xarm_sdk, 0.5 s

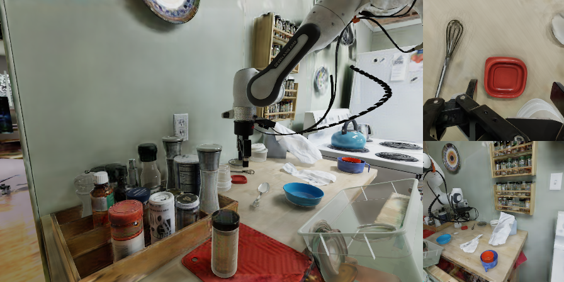R 541 186 72, -2 0 -100, -78 63 2, 86. Camera 54 784 307, 73 -65 -19, -66 -75 1
arm.set_servo_cartesian([541.3, 185.5, 71.6, 179.1, -0.7, -128.9])
arm.set_gripper_position(826)

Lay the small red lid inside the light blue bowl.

arm.set_servo_cartesian([551.6, 197.6, 49.2, 180.0, -0.5, -129.6])
arm.set_gripper_position(824)
